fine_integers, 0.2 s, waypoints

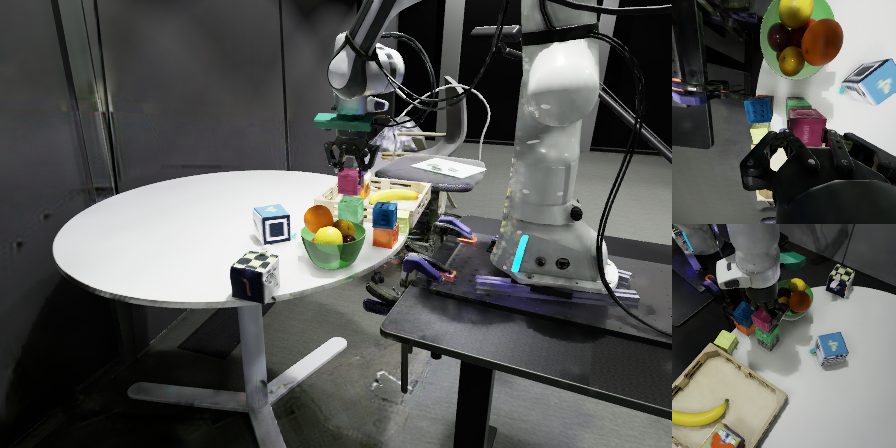R 452 -134 163, 1 -1 -100, 99 13 1, 49. Camera -56 918 511, 43 -82 -37, -89 -46 0
45189,-13374,16336,20666,23506,-28,4853

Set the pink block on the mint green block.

44919,-13289,14536,20667,23636,-68,875
